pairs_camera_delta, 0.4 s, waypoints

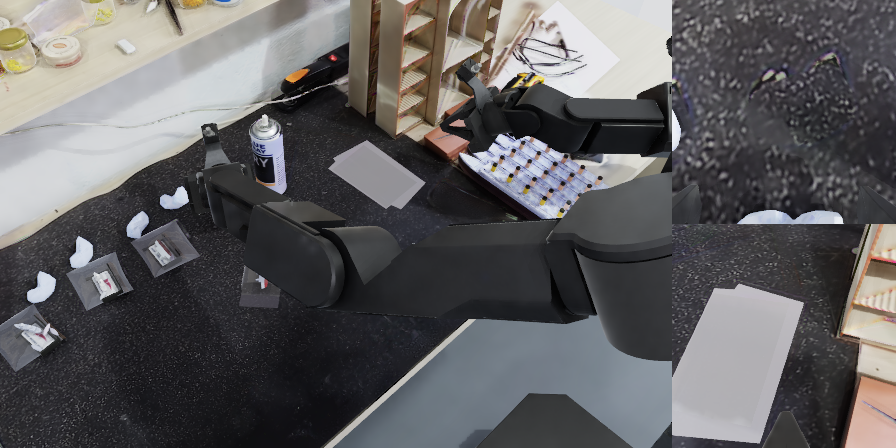R 190 -167 1197, -69 5 72, 53 -64 56, 0. L -200 -55 1220, -19 3 98, 96 -22 19, 67. Camera 920, 0 -66 -75

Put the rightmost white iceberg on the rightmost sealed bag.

R: position x=+0 y=+0 z=+0 rotation rx=+0.0 ry=+0.0 rz=-0.1 | L: position x=+5 y=+19 z=+6 rotation rx=-0.6 ry=+0.0 rz=-0.5 grip=+1
